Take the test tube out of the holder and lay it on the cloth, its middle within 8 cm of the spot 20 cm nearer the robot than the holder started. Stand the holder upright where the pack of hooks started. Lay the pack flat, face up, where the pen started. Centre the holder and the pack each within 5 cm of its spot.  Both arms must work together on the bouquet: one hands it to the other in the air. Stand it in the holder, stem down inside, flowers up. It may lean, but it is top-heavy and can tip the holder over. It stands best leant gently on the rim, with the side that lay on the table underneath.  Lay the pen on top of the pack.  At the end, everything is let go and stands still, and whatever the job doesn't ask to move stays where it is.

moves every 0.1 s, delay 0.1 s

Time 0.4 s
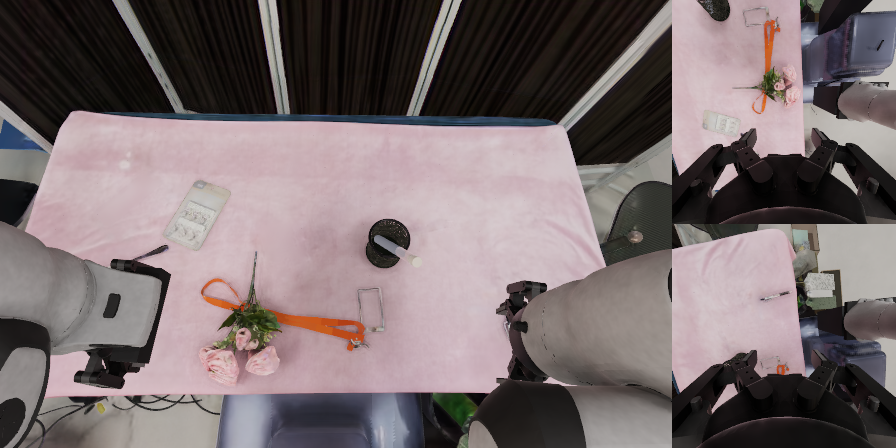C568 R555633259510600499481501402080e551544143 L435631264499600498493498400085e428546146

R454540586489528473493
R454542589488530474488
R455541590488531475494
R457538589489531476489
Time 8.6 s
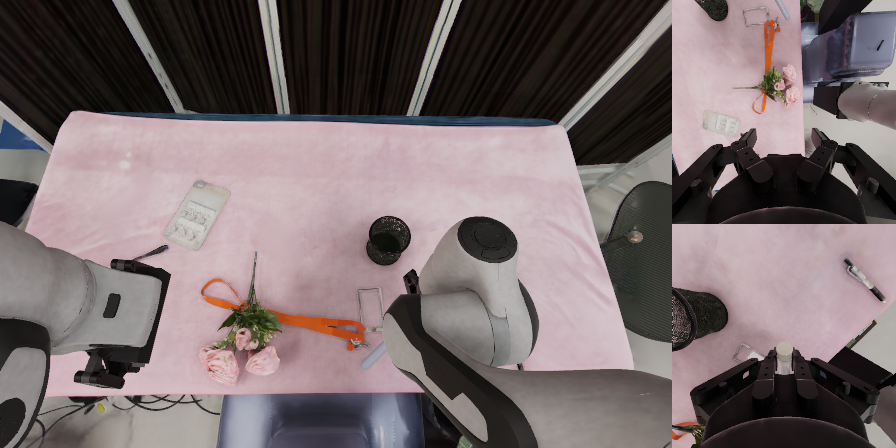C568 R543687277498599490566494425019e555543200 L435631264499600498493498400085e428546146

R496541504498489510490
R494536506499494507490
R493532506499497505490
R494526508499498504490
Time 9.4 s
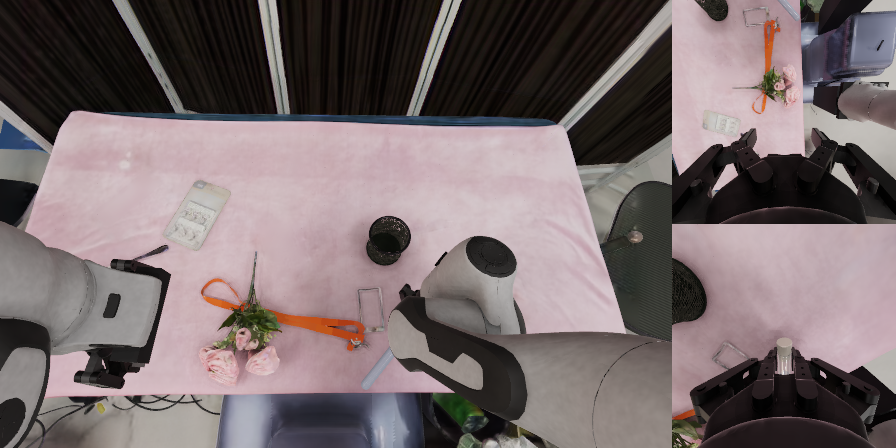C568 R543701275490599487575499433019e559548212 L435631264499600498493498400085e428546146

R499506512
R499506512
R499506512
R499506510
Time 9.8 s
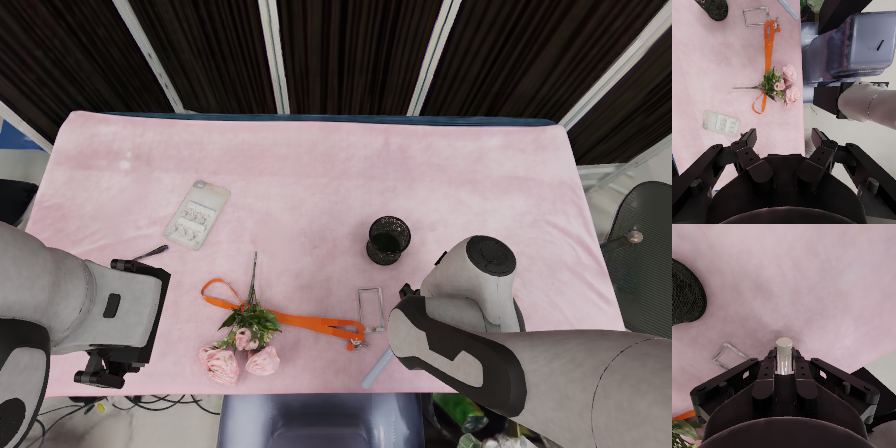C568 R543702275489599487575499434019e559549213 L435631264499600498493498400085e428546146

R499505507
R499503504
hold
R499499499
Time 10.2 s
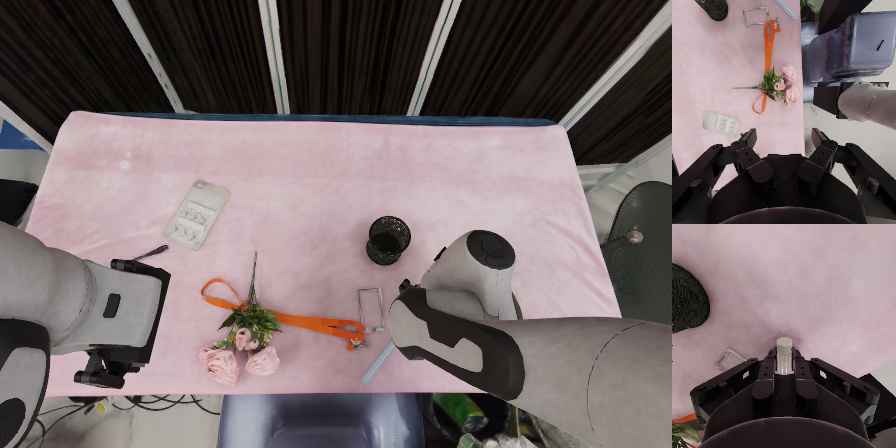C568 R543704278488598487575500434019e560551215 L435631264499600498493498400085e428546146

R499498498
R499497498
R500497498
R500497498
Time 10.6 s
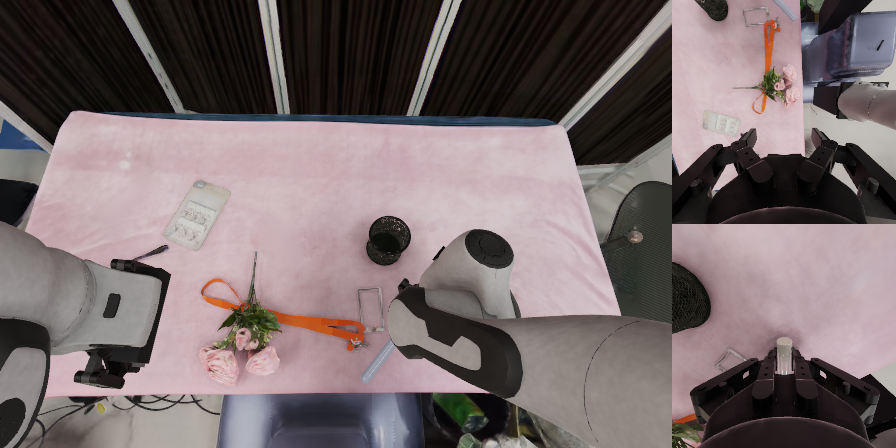C568 R543704278488598487576500434019e560551216 L435631264499600498493498400085e428546146

R501497498
R501497498
R501497498
R501497498
R501497498
R501498498
R500498497
R500499497
R500499497
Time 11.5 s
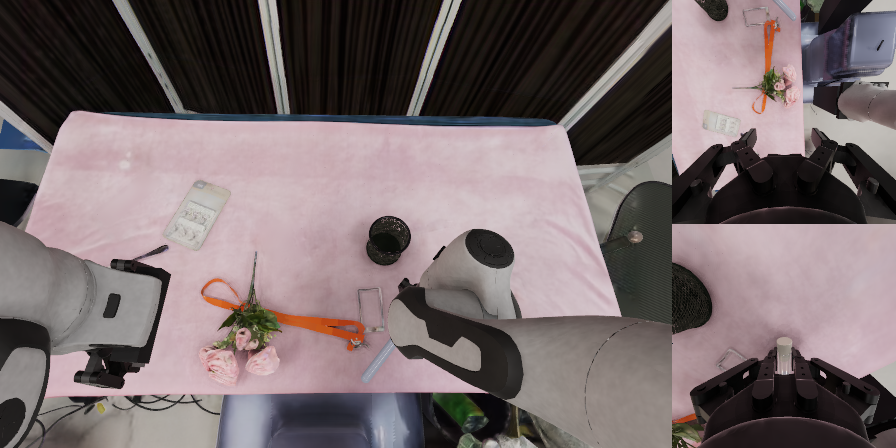C568 R543703278488599487576500434018e560551215 L435631264499600498493498400085e428546146

R499499498
hold
hold
hold
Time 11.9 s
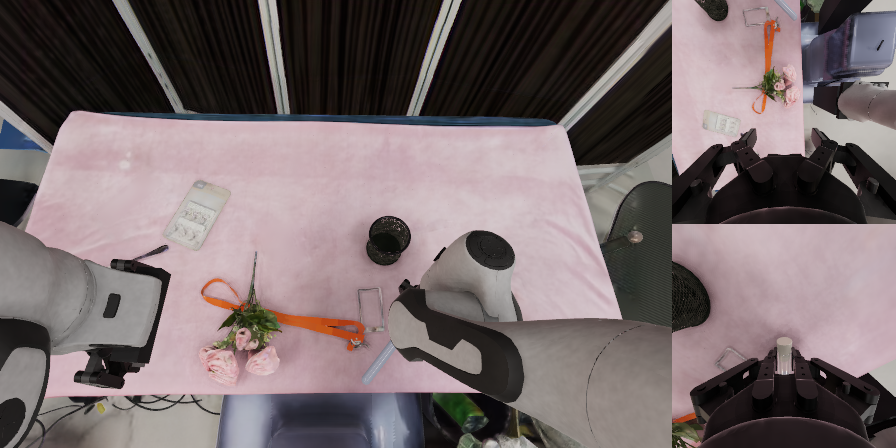C568 R543703277489599487575500434018e560550215 L435631264499600498493498400085e428546146

hold
R499500500500500500516
R499500500500500500516
R499500500500500500516
R499500500500500500508
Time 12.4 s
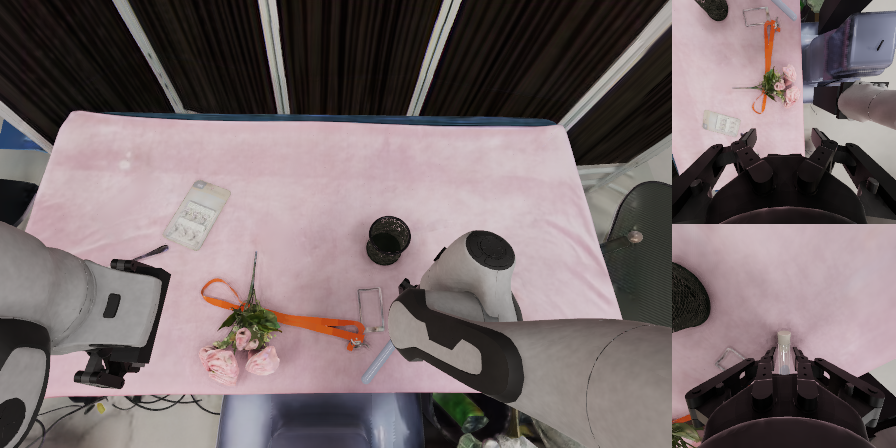C568 R543703277489599487575500434030e560550215 L435631264499600498493498400085e428546147

hold
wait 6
R500487500 L497509512500494500500
R500474500 L494518524500489500500
R511453496501493500500 L489534545500479500500
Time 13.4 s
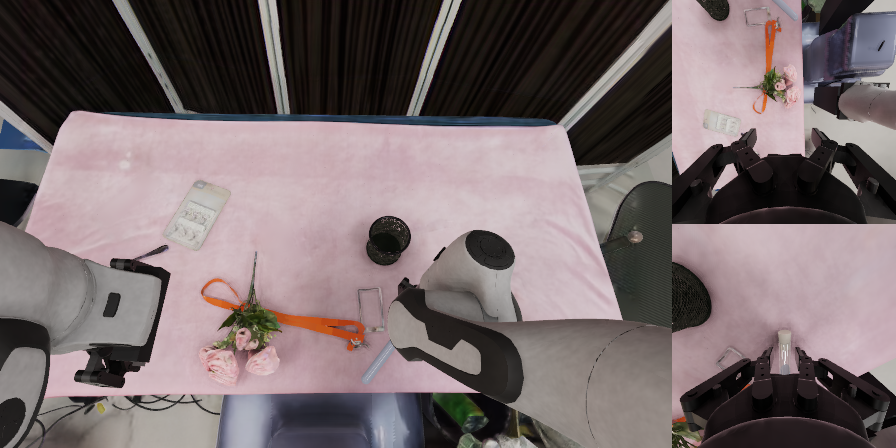C568 R543702277488598487575500434034e559549213 L435631265499600500495500400085e428546148

R523435493503486499500 L485550561498472500500
R545432485505477499500 L483561573497467500500
R562436478507471498500 L483567581495465499500
R577457471508469497500 L484568585495464499500
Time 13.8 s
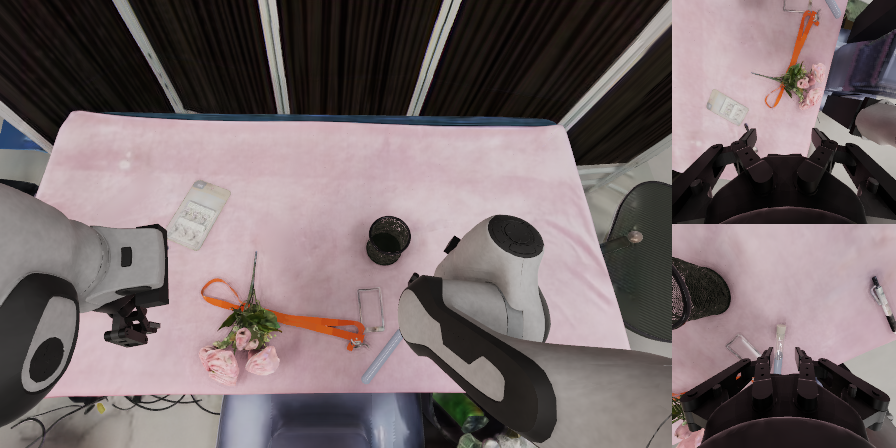C568 R548686277490599488584501445034e557543200 L430642279499600503522503402085e430541164

R585477467508468497500 L485567587496464498500
R587493465507467497500 L485566587497464498500
R588502466507467497500 L485564586497464498500
R583507472507469496500 L485563586498464498500
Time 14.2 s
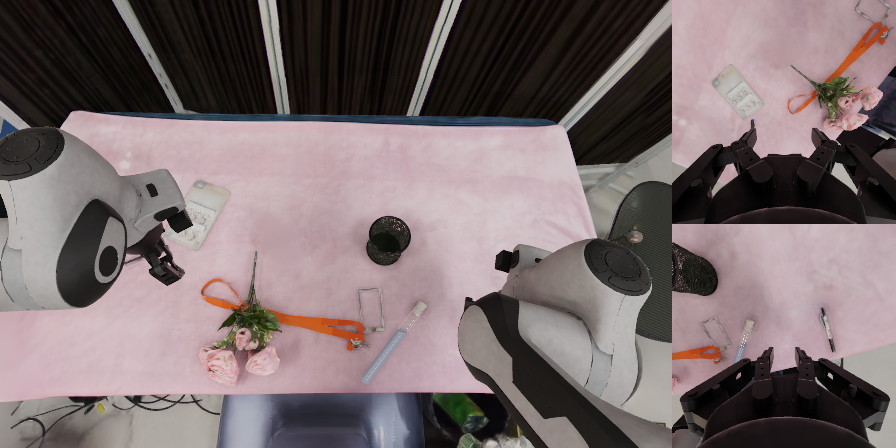C568 R571676267495600494597504474034e555539183 L425660302499600501555502417085e430540197

R577508475506471496500 L484562586499464499500
R556520483505477496500 L483563586499464499500
R539532489503483496500 L482565585499464499500
R521536496502489497500 L485568570499471499500
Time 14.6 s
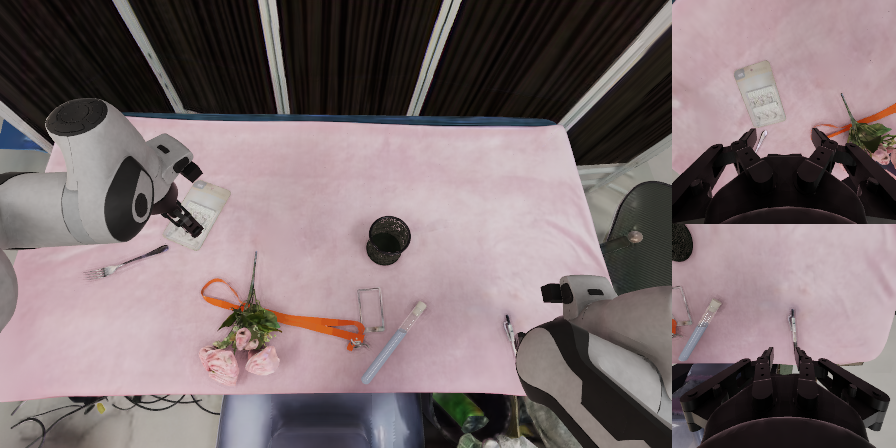C568 R592679259497600499600503499034e557539181 L421676325499600500582501442085e428550224

R511538500500493498500 L490571555500478499500
R508530502499495499500 L496561535500487500500
R509520504499495499500 L500548521500493500500
R509512505500495498500 L501528512500496500500
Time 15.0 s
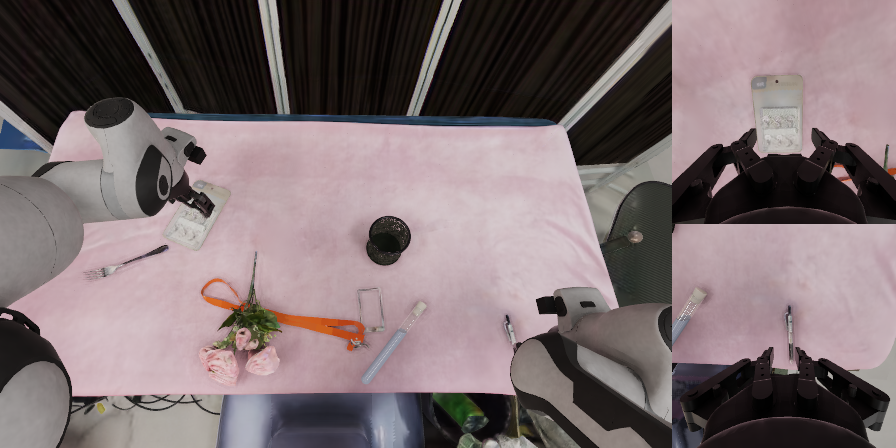C568 R593687257498600500600502503034e561540186 L417695338500600499592500460085e426564242

R510506506500496498500 L501512509501497500500
R510504506500496498500 L500503507
R510504506500496498500 L500501506
R509505505 L501502505
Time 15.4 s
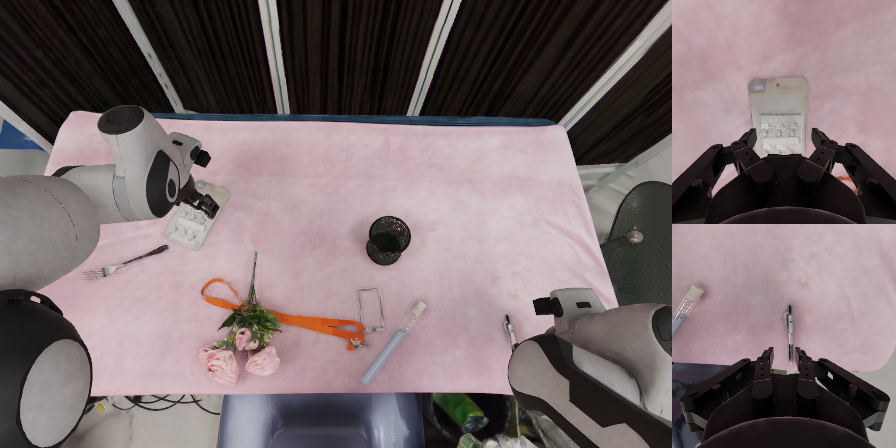C568 R593688258499600500600501505034e562540188 L417700340500600499592500461085e426568245

R508505503 L501502503
R505505501 L501503503
R503503500 L501503502
L500503502
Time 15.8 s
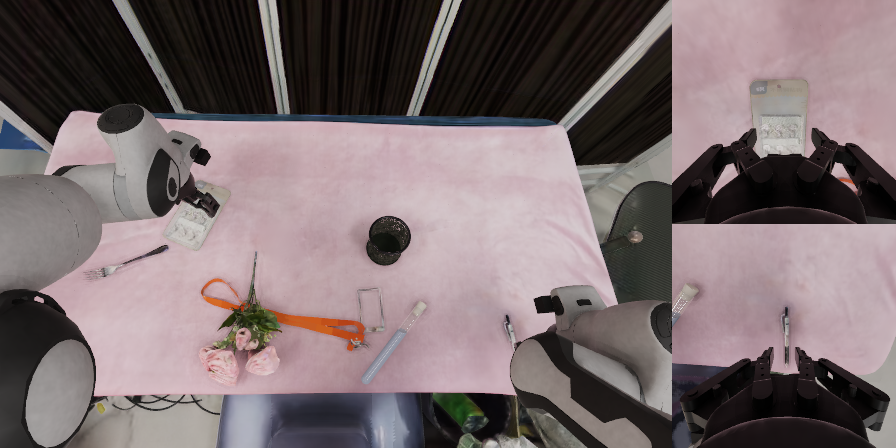C568 R595689259500600500600500507034e563540190 L418699341500600500593500463085e427568245

L499504502
R499498500 L499503501
R499498500 L499503501
R499498500
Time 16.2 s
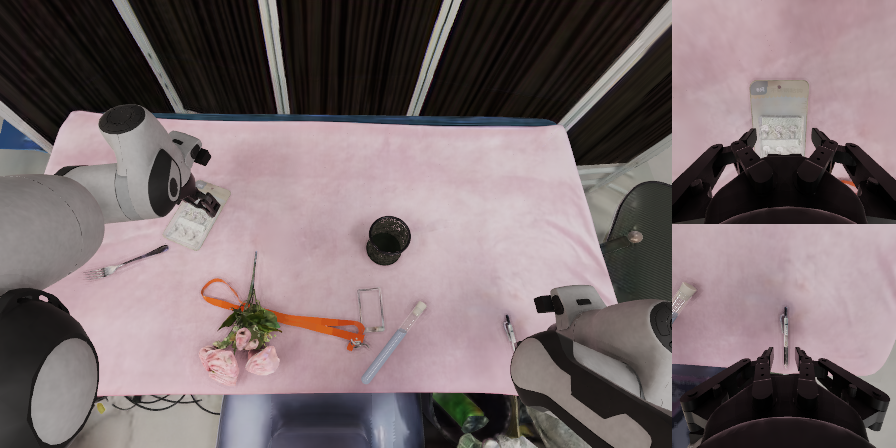C568 R596690259500600500600500507034e564541191 L417700341500600500593500463085e427568245

R499498500
R499498500
R499498499
R499498499
R499498499
R499498499
R499498499
R499498499
R499498499
R499499499
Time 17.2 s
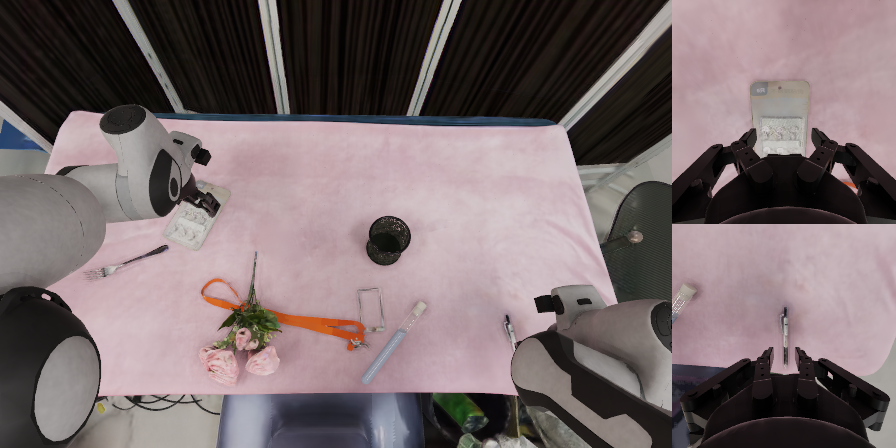C568 R596689259500600500600500507034e563541190 L417700341499600500593500463085e427569246

R498500498
R498500498
R498501498
R499512496500502500500 L500502506
R501524495500503500500 L499506512
R502536495500504500500 L499507512
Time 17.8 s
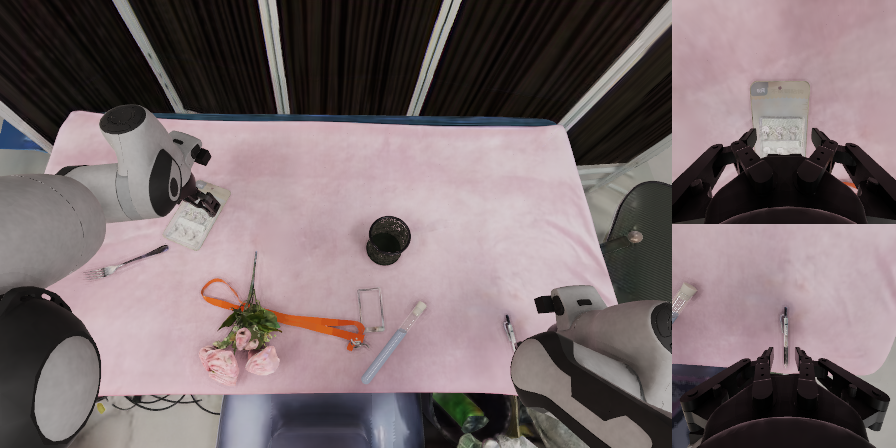C568 R596690259500600500600500507034e564541191 L417700342499600500593501463085e427569246

R503545496499504501500 L499510510
R504544499499504501500 L500510507
R505539501499503501500 L500509504
R506532504499503500500 L500508503
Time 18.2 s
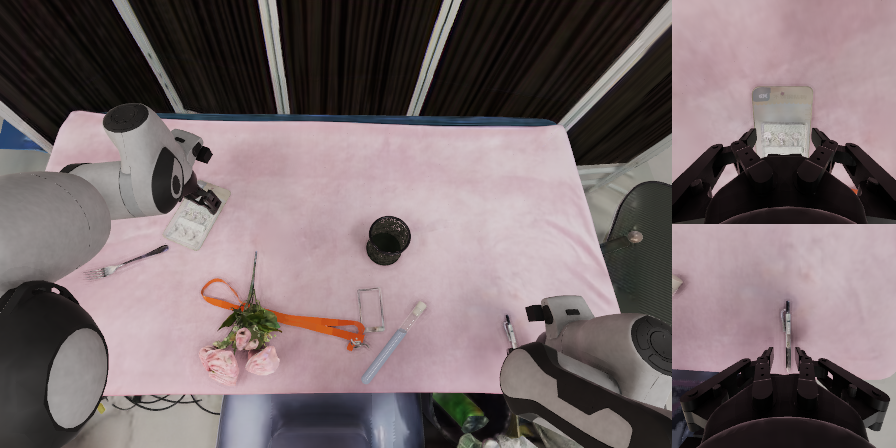C568 R595698256500600501600500506034e567543197 L417702344499600501593501463085e427571247

R506525506499503500500 L500506503
R507518508500503500500 L500506503
R506513508 L500506503
R506510508 L500507503
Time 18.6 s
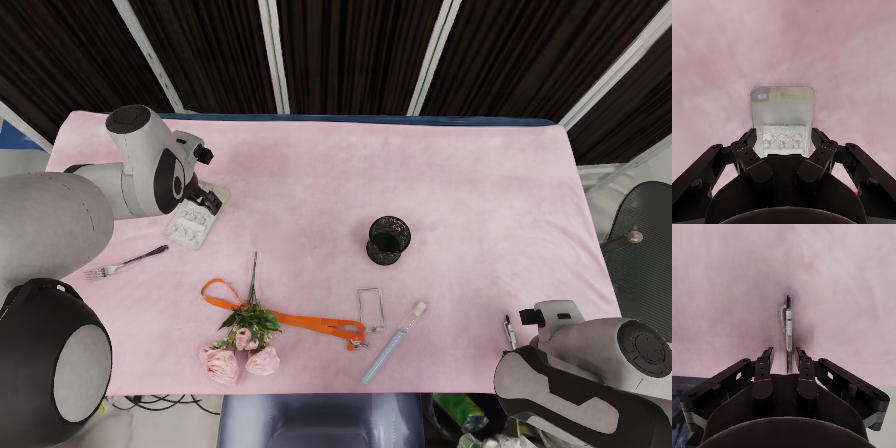C568 R595703256499600500600501506034e570545202 L417703344499600500593501463085e427572248

R505509507 L500507503
R505509507 L500507503
R505509507 L500507503
R505509506 L500507504
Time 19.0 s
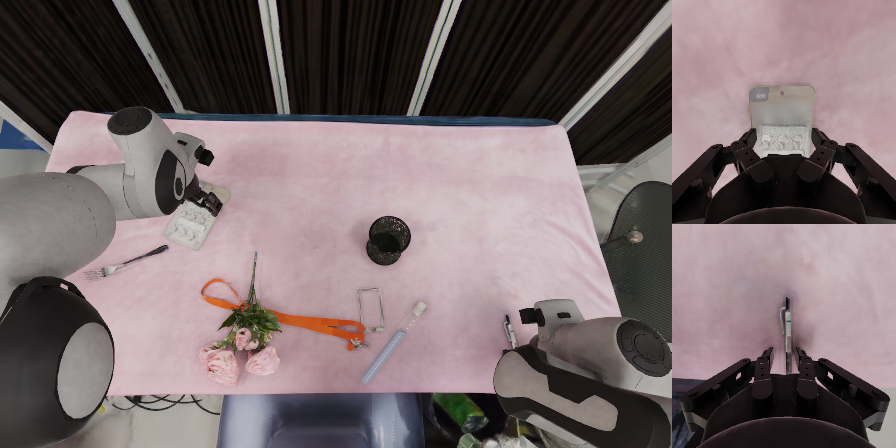C568 R595704256500600501600500505034e571546203 L417705343499600499593500463085e427573249

R504508504 L500507504
R503505502499501500466 L500506504
R501502500499500500466 L500505504
R501500500500500500467 L500504504
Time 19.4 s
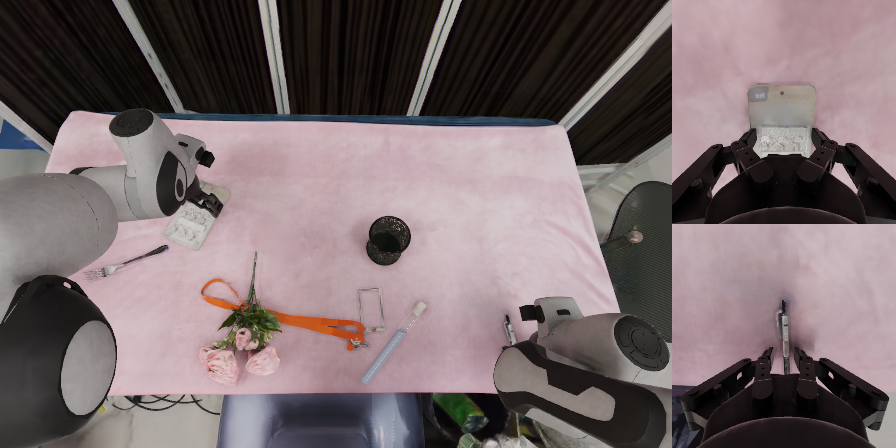C568 R596705258499600500600501504026e572547205 L417706343499600499593500463085e427573249

R504499497500501500482e500499498 L500503505
R502499496500500500492 L500502504
R500499496500500500491 L500502503
R499499496500499500491
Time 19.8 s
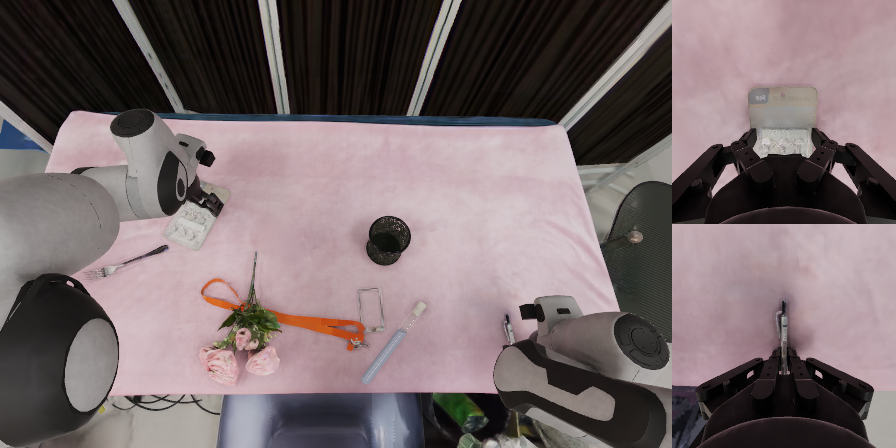C568 R596705258500600500600500503009e572547205 L417707344499600500593500463085e427574250

R499499496
R499499496
R499499496
R499499496
R499499496
R499499496
R499499497
R499499497
R499499497
R499499497
R499499497
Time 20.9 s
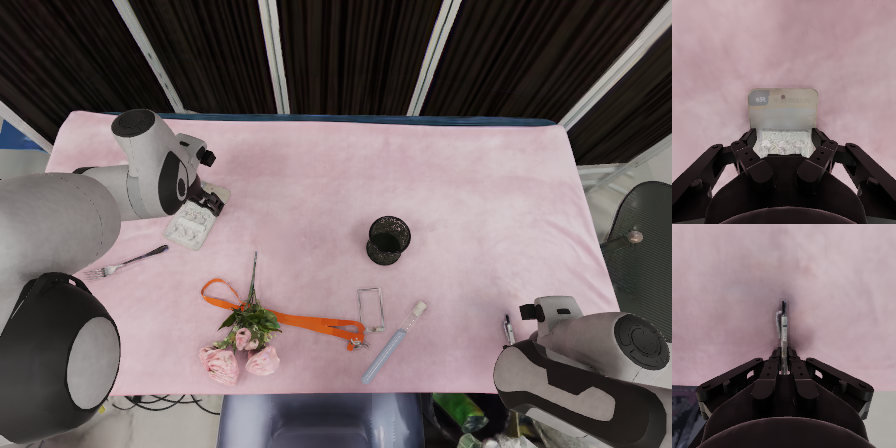C568 R596705258500600500600500504009e572547205 L417707345500600500593500463085e427575250

R499499497
R499499497 L500499499500501500479
R499499497 L500499499500501500479
R499499497 L500499499499500500482
R499499497 L500502498499500500489
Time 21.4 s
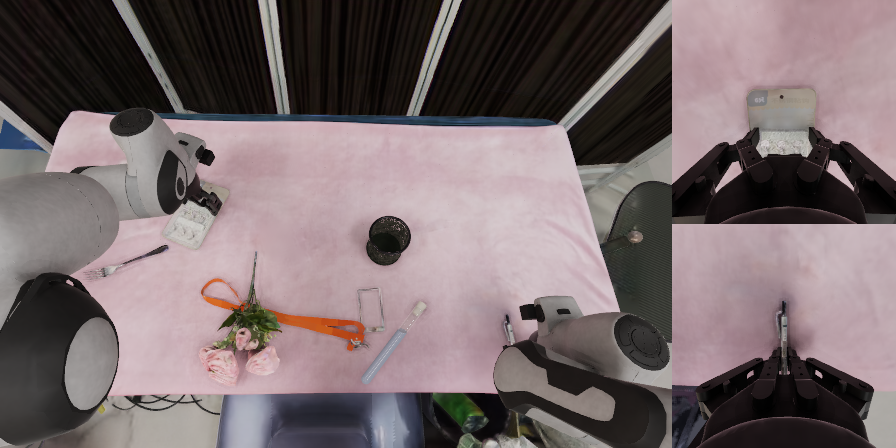C568 R596705258500600500600500504009e572547205 L417706345500600500593500463075e427574250

R499499497 L501502498499500500489
R499499497 L501502498499500500489
R499499497 L500501498
R499499497
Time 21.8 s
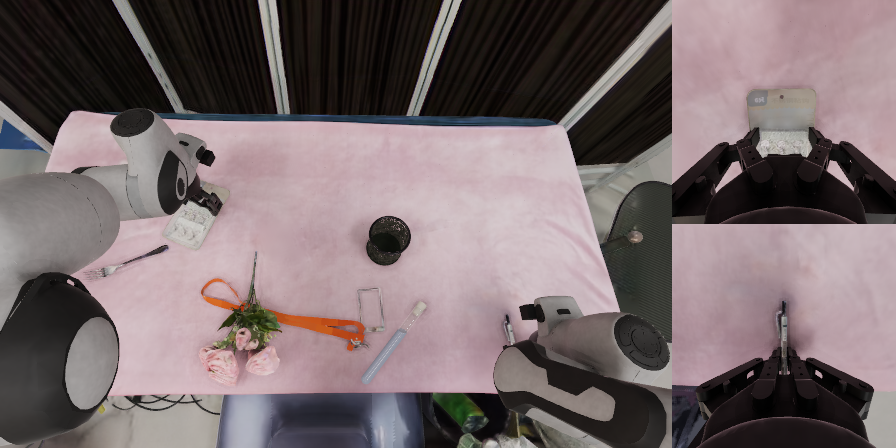C568 R596705258500600500600500504009e572547205 L417707345500600500593500463075e427574250

R499499497
R499499497
R499485496 L500486498
R499470496499501500492 L501472498
R506461491499507500492 L513457488500503500490
R513454487500514500492 L525444478500506500490
R524459477501525500492 L544442461500510500490
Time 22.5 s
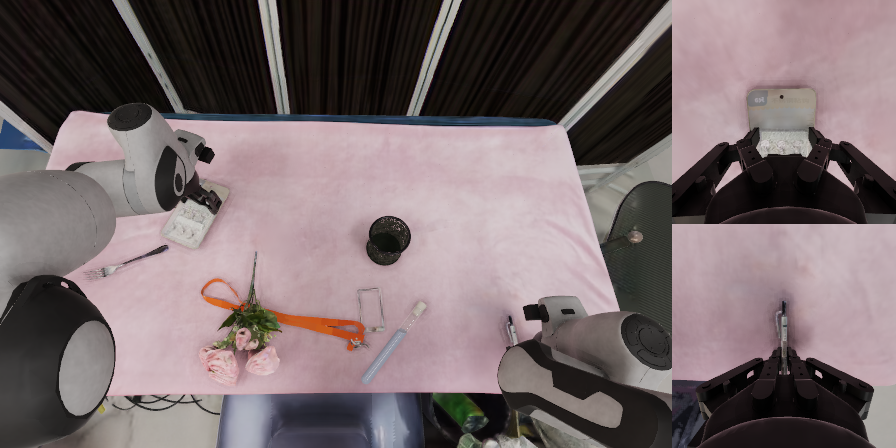C568 R597701257500600499600500502009e570545201 L418702345500600499592499462075e427572248

R531468469501534500492 L557445445500512501490
R535477462500540501492 L565451434500514502490
R537483461500542501492 L566457429501515502490
R537485462500543501492 L565462431501516503490
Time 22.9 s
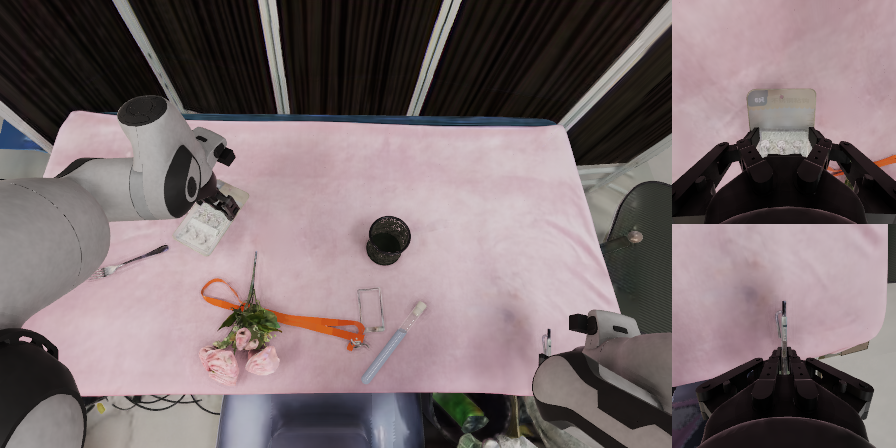C568 R608694248501600500596499471009e568541191 L436689333502600498587497451075e432560237

R538485464500543501492 L563466434502516503490
R537484465500543501492 L564472440503515503490
R538483466500543501492 L566476444504515503490
R538482467500543501492 L569483448504514503490
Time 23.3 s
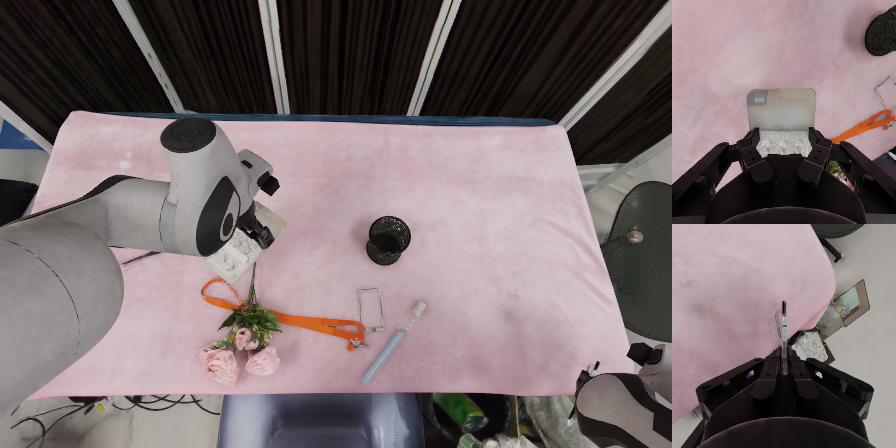C568 R621692236500600500574500433009e569541186 L458680315502600496577496437075e437550223

R540482467500543501492 L571487451504513503490
R541481469500543501492 L572491454504513503490
R543482469500542501492 L573493457504513503490
R540483473500539500492 L573494459504513503490
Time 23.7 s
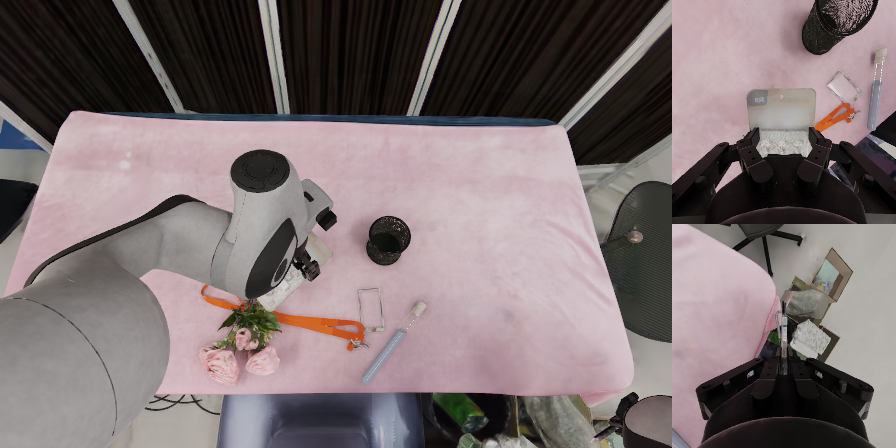C568 R633690223500600500539500408009e571540182 L482678300502600496566496425075e442546215

R536484476500535501492 L572495461504513502490
R527487484500527501492 L572495462504513502490
R520489490500521501492 L573495464504512502490
R511491498500513501492 L574496466504512502490
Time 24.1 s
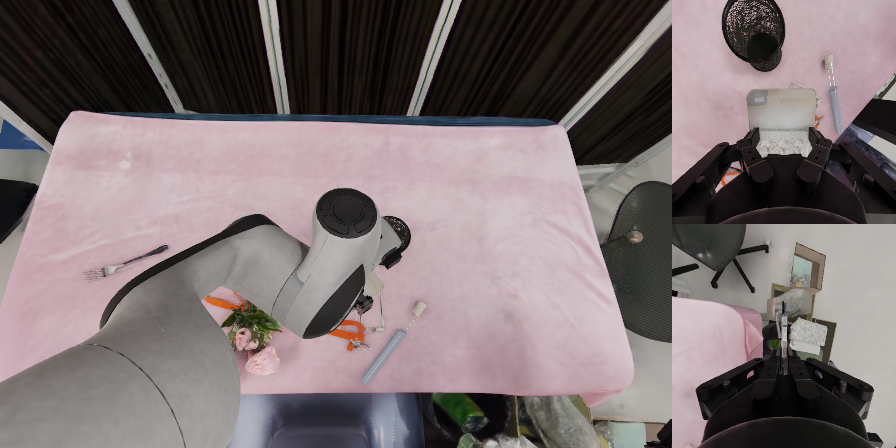C568 R643687214501600500507500400009e572540180 L507677286501600496554496416075e448546212

R505493503500508502492 L577497468504512502490
R502494505500505502492 L579501469503513502490
R502494506500504502492 L580504470502513502490
R502494506500503502492 L582508473501513502490
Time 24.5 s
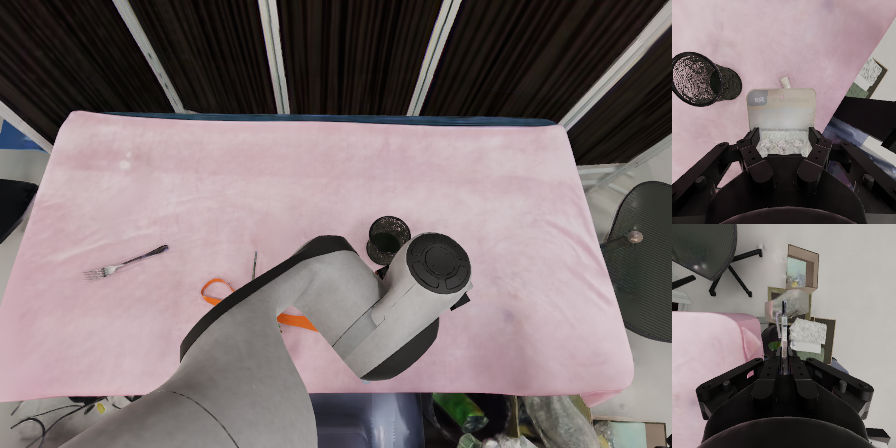C568 R645687213502600501501501400009e572540180 L530675273501600499541498409075e454547211

R502494506500503502492 L584512476501513502490
R502495506 L585517480502513502490
R501496506 L587521482502512501490
R499498504 L588527486502512501490
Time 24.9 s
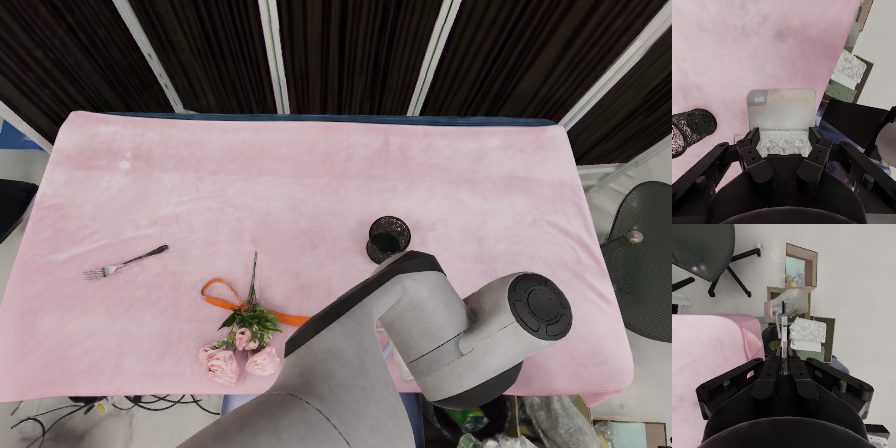C568 R645686213500600500499500400009e572540180 L554677262501600498526498403075e464553215

R498499503 L589531489502512501490
R498500501 L590535492502513502490
L591538495503512502490
L586537498503512501490
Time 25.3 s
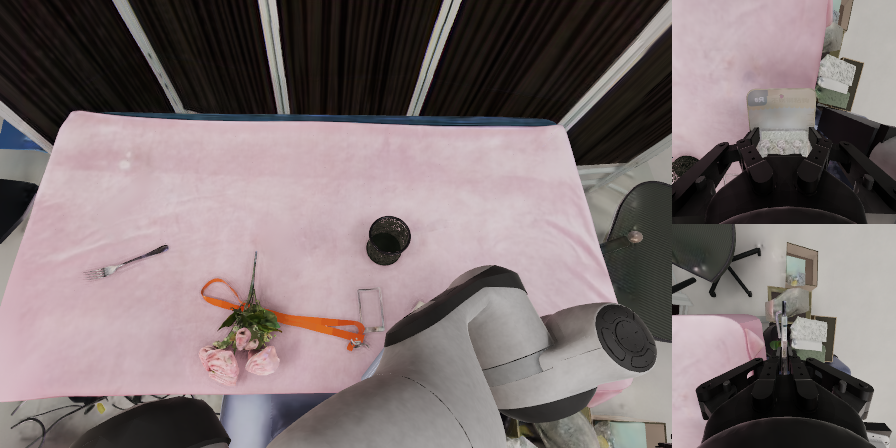C568 R645685215500600500498500400009e572540180 L579684254500600497511497401075e479567220

L581536500503512501490
L560537505504509501490
L543538509504506500490
L525533511505504500490
